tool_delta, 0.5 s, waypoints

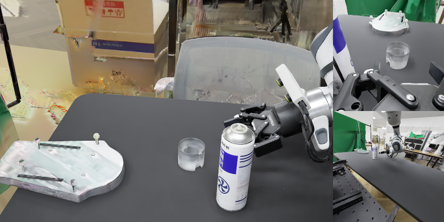R 133 550 757, -94 35 -4, -4 -1 100, 84. Camera 617, 0 54 84, 100 0 0

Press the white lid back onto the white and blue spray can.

R493499548500500500500
